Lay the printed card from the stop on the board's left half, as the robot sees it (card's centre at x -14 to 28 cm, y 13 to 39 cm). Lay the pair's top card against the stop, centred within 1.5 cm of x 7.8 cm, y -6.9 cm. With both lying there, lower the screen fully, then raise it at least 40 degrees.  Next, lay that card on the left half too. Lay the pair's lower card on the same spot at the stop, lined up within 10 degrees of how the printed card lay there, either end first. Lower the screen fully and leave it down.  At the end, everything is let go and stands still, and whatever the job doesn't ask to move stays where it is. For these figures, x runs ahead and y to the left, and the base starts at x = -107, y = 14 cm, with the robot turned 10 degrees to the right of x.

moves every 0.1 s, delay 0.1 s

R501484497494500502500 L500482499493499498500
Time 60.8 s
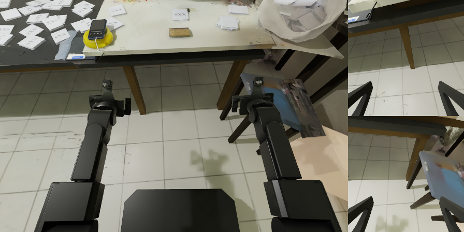C560 R576631348508554584599486499097e582607231 L439631346489552584598517502099e434607229

R501466495487500504500 L502466498487499495500
R504441501491501504500 L502439508492500493500
R508432506494502504500 L499432511492500494500
R505438502492501505500 L498438507491499495500
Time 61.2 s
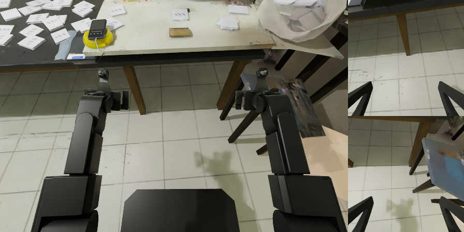C560 R576622344505572569600491501097e584606235 L439622344493572570600509501099e433606235

R504444499490500505500 L500442505490499495500
R504443500491501504500 L503443505490499495500
R503442501492501504500 L504442507491499495500
R495443500494500503500e628398554 L514445509493500497500
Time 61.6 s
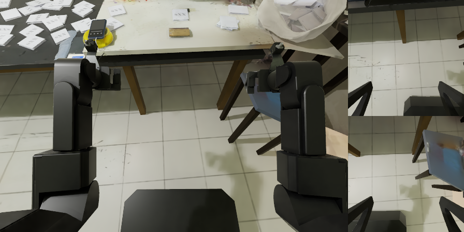C560 R575604342497585553600504500097e591599248 L442602344502584554600496503099e428599250

R503447494492496488500e623368560 L508450504492503511500
R494466494495496493500e561412541 L514469501494504507500e440407550
R489484495498496496500e519461520 L512485498497504505500e474448527
R493501494499498499500 L501498497500503505500
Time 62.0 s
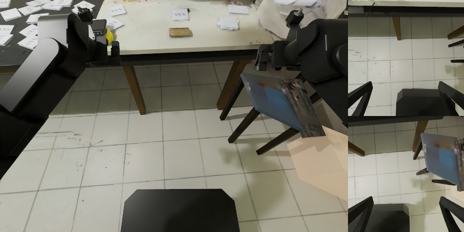C560 R576587343501588548600500498097e623568265 L445587347502588547600496504099e399570269

R494503497 L501505497
R495501497 L503505497
R495502497 L503505497
R495502497 L503505497
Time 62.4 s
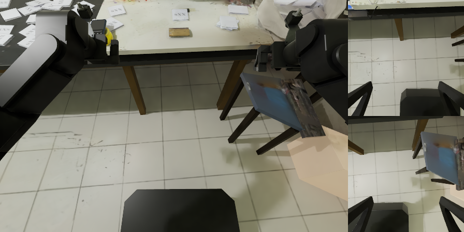C560 R576587342501588547600499499097e624566266 L444585347499588547600500503099e397565271

R496502498 L502504497
R496502499 L502503498
R497501499 L501501499
R498501499
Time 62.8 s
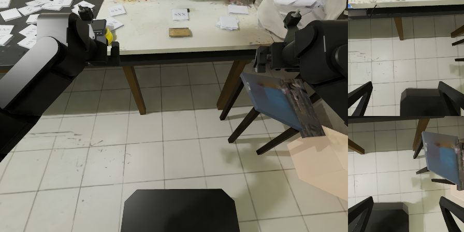C560 R575587341501588547600499500097e624566266 L445586346499588547600500502099e397566270

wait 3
B505499500
B510499500
B515498501
B519498501
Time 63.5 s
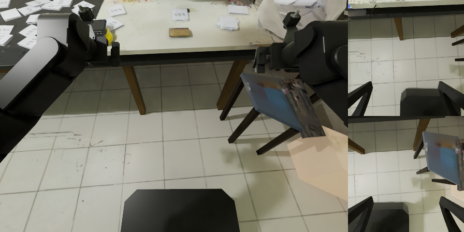C560 R574587341500588547600499500097e624566266 L445586346499588547600500502099e397566270

B520498501
B520497501
B520497501
B520497501
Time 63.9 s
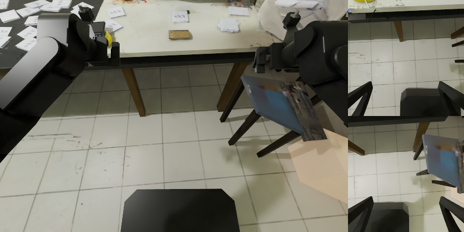C560 R572589344501588547600499499097e621568267 L442588350499588547600500501099e394568274

B520497501
B521498501
B521498501
B521498501
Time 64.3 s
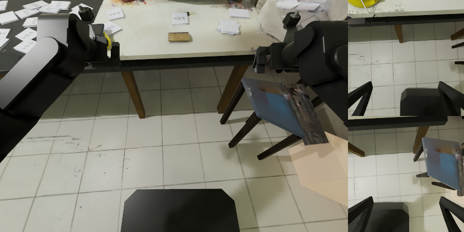C560 R578591342501588547600499500097e627570266 L449590348499588547600500501099e400569272

B521497501
B520497501
B520497501
B520497501
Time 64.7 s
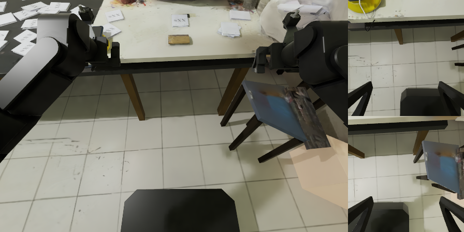C559 R571587344501588547600499500097e620566269 L441586350499588547600500501099e393565274

B520497501
B520497502
B520497502
B520498502
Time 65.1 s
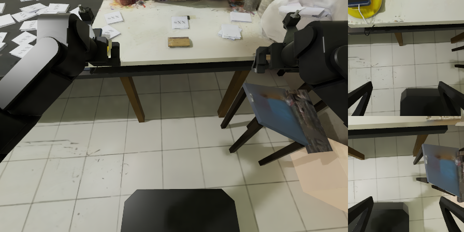C559 R576585344501588547600499499097e625564268 L447584350499588547600500501099e398564275

B521498501
B521498501
B521497501
B521497501
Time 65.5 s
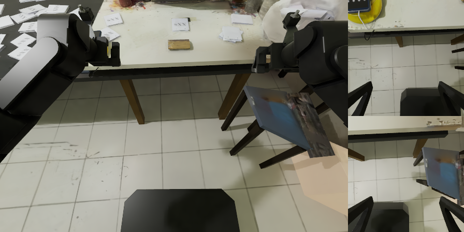C559 R570589347500588547600499500097e619568271 L440588352499588547600500502099e392568276

B520497501
B520497501
B520497501
B520497502
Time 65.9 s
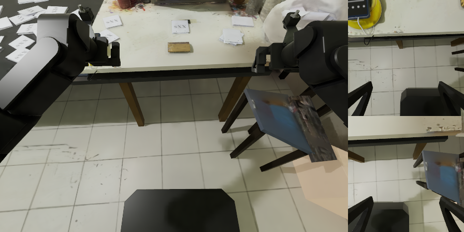C560 R573589339501588547600499499097e622569263 L443588345499588547600500501099e394568269

B520497502
B520497502
B520498501
B520498501
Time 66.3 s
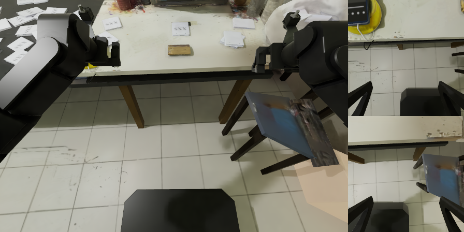C560 R571584338501588547600499499097e619564262 L441583344499588547600500501099e392563268

B521498501
B521497501
B521497501
B521497501
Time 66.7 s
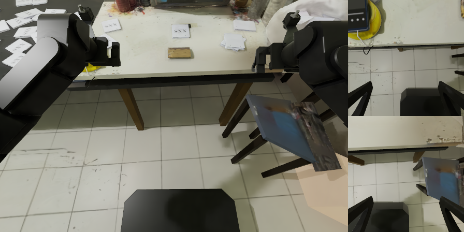C560 R574588343500588547600499500097e624567267 L445587348499588547600500502099e396566272

B520497501
B520497502
B520497502
B520497502
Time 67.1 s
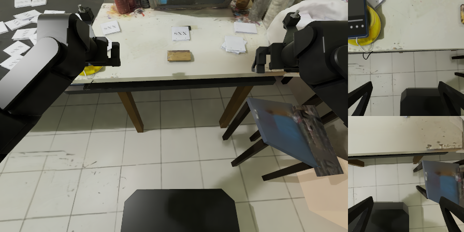C560 R572589343501588547600499500097e621568267 L442588349499588547600500502099e394567273

B520498501
B520498501
B520498501
B521497501
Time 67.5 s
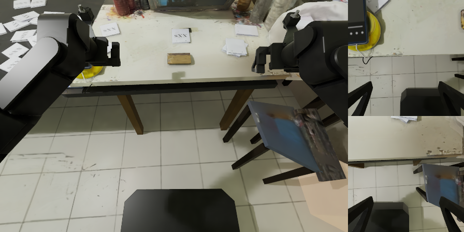C560 R572588342500588547600499500097e621568267 L442588347499588547600500502099e394567271

B521497501
B521497501
B521497501
B520497502
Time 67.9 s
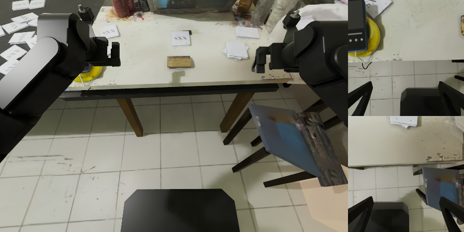C560 R575587344500588547600499500097e624566268 L445586349499588547600500502099e397566273

B520497502
B520497502
B520497501
B520498501
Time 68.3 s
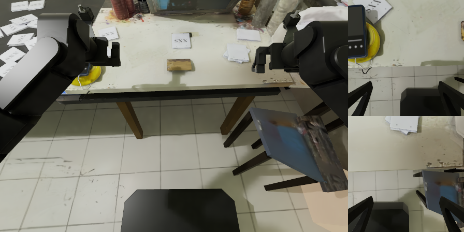C561 R572587342500588547600499500097e622567266 L443586347499588547600500502099e395566271

B520498501
B520498501
B520497501
B521497502
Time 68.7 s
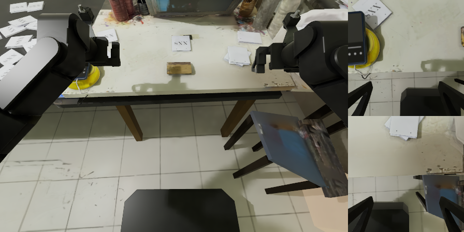C560 R570584339501588547600499500097e619564263 L440583344499588547600500501099e391563268

B521497502
B521497501
B521497501
B520497501
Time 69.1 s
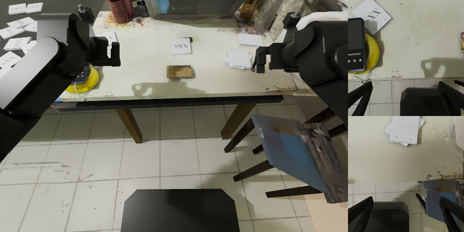C560 R573587344501588547600499499097e622566268 L444586350499588547600500501099e395565274

B520497501
B520497502
B520498502
B520498501
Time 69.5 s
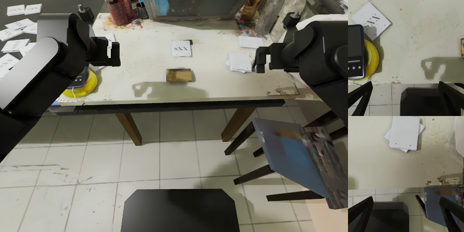C560 R576586343501588547600499500097e625566267 L446585349499588547600500501099e397565273

B520498501
B520497501
B521497501
B521497502
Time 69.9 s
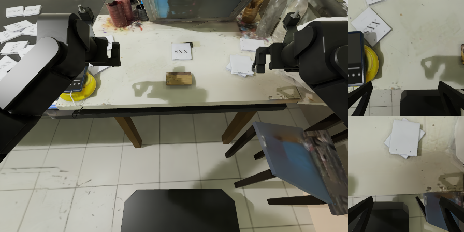C560 R576584342500588547600499500097e625563266 L446583347499588547600500502099e398562271

B521497502
B521497501
B520497501
B520497501
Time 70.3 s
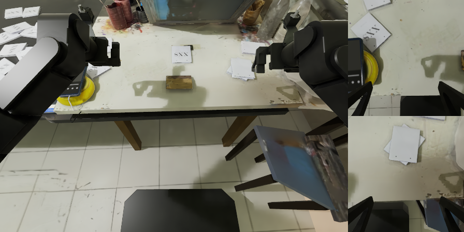C559 R576587344500588547600499500097e625566269 L446586349499588547600500502099e398566273

B520497501
B520498502
B520498502
B520498501
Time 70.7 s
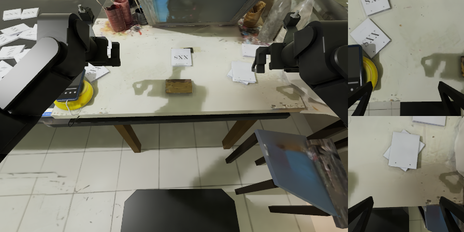C560 R576585337501588547600499499097e624564261 L446584344499588547600500501099e397564268

B520497501
B520497501
B521497501
B521497501
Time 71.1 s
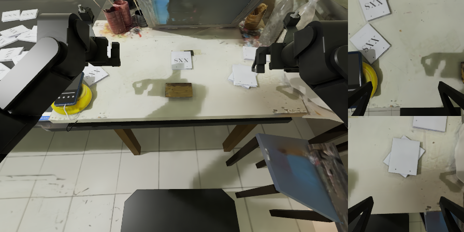C560 R575587344501588547600499500097e624566268 L446586349499588547600500502099e397565273

B521497502
B521497502
B520497502
B520498501
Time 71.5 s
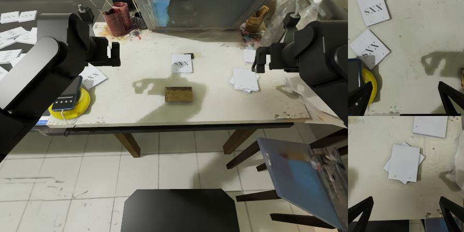C560 R573585342501588547600499499097e622564266 L443584348499588547600500501099e395563272

B520498501
B520498501
B520497501
B520497501
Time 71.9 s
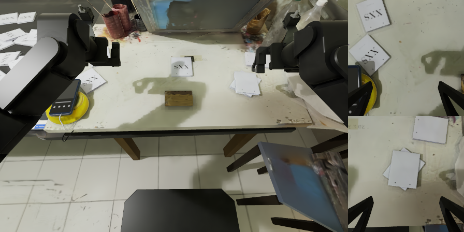C559 R573586344501588547600499500097e622565269 L444585350499588547600500502099e395564274

B520497502
B520497501
B521497501
B521497501
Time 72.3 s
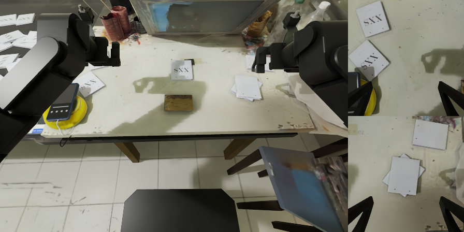C560 R574587345500588547600499501097e624566270 L445586349499588547600500503099e397565273

B516498501
B511498501
B506499501
hold
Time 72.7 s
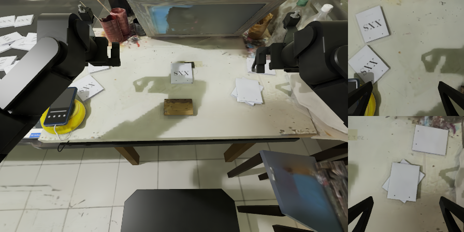C560 R574585343501588547600499500097e623565267 L444584349499588547600500501099e396564273

hold
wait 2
R500507501500501500500 L514505505
R499513502500502500500 L527509510
R498519502499503500500e500496504 L538513512
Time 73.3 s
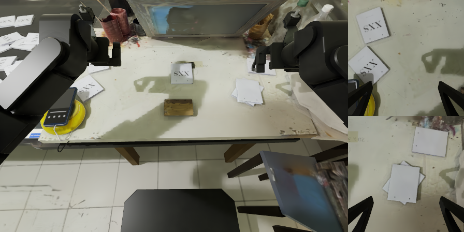C560 R574585343501587549600500499097e623565267 L447585349499588548600500501099e397564274

R498524500497504500500e501493506 L536510515e522492528
R502521501497503498500 L532509516e519486529
R506512506501504498500 L531507515
R504513505500504499500 L534510514
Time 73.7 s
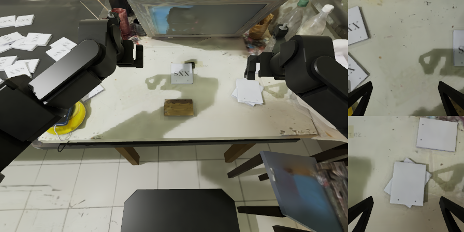C560 R572593343502588547600500495097e622565268 L461590354500588547600500501099e406564284

R501516503499504499500e500494506 L535513514
R499518502499503500500e500493507 L532511515e526491523
R501515502499502498500 L531509516e525486524
R506511505500504499500 L530507516
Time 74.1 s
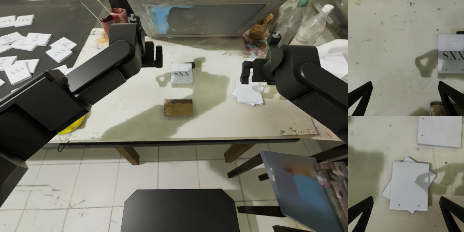C560 R571599344504588547600500491097e621565270 L475595358501588547600499501099e418565291

R504513505500503499500 L532509515
R501514502 L533512514
R500514500e499498503 L532511515
R501515499e501497503 L531509515e532492515
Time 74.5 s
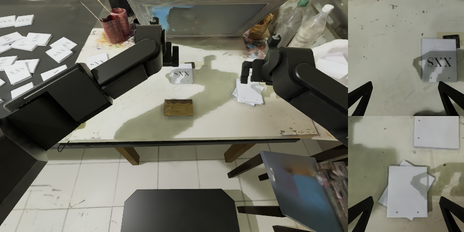C560 R571602346505587548599500488097e620565270 L488599363501588547600499500099e429564297

R503513499 L531510515e532491514
R506506504 L527509516
R504507503 L525510512
R504506502 L514506507
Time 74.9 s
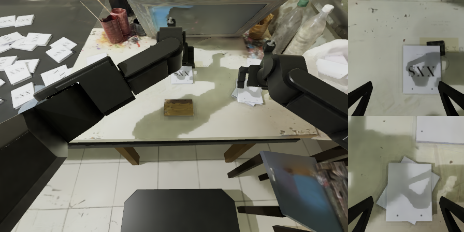C560 R571606346506588548599499488097e619565271 L500603368500588548600500500099e441563301

R503507501 L507509506
R501509501 L506511507
R500510500 L506515504
R500510498 L507511501
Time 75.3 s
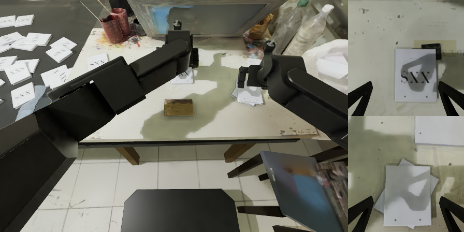C560 R572608347507587548599499488097e619566271 L504606371499587549600501500099e447563302

R501509498 L503512499
R501508499 L501514499
R501508499 L503516497
R501508499 L504515496
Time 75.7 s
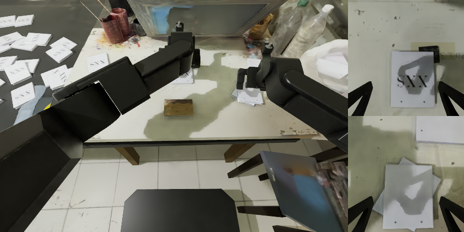C560 R571609347507587548599499488097e619567271 L505608372499587549600501500099e449564302

R501508498 L504514497
R501508499 L503514498
R501507499 L502513497
R501506499 L501511496
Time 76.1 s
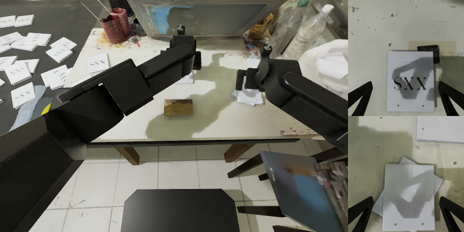C560 R571610347507587548599499488097e618567270 L506610372499587549600501500099e451565302

R502505498 L501508496
R501504499 L502507496
R501504499 L501507497
R501504499 L501506497
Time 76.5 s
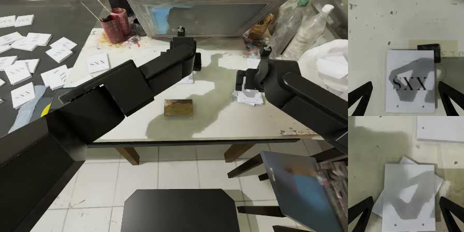C560 R571611347507588548599499488097e618567270 L506612372499588548600501500099e451565301

R501502499 L500503499
R501501500
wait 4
R501503501 L502504501
R502505501500501500500 L504507503500501500500
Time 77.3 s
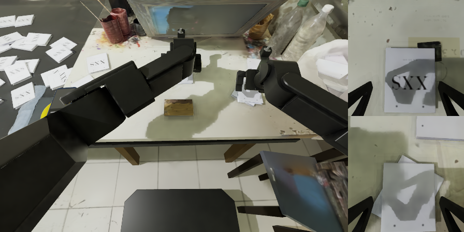C560 R572612347507588547599499488097e618568270 L507613372499588547600501501099e452566301

R504506501 L506509503
R503506502500501500500 L504510503
R503507502 L502510501
R501508501 L499511500
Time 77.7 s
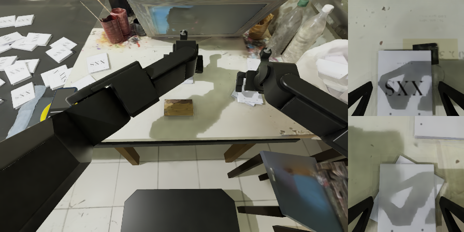C560 R572614347507588547599499487097e618569270 L509615373500588548600500500099e455566301

R501509499 L499510499
R500508499 L498509499
R501506500 L500506500
R500504501 L500505500
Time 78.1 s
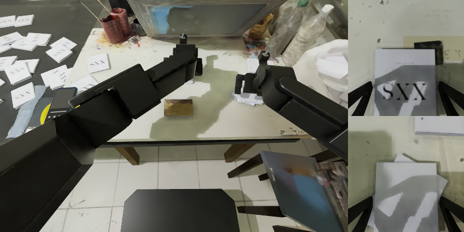C560 R573617347507588547599499487097e617570269 L509618373500588548600501500099e455567300

R501502500 L500503500
L499503499
R501501500500501500495 L499503499499501500495
R501501500500501500495 L499503499499501500495
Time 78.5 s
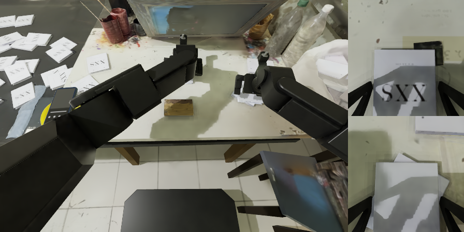C560 R573617347507588547599499486097e617570269 L509619373500588548600500500098e456567300

R500501500499500500490 L498503499500500500490
R500501499499500500490 L498503499500500501490
R501501500500500500490 L499503499500500500490
R501501500500500500492 L499502499500500500491
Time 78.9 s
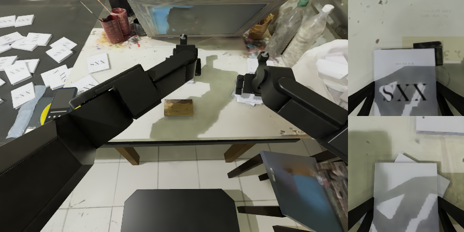C560 R572617347507588547599500486087e617570269 L509619373500588548600500500087e456567300

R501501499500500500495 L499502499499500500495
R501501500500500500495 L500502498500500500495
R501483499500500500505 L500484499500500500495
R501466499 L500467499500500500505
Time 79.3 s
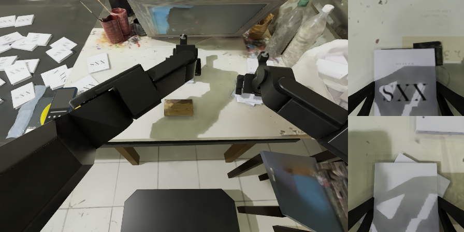C560 R573617347507588546599500486087e617570269 L509619373500588547600500500087e455567300

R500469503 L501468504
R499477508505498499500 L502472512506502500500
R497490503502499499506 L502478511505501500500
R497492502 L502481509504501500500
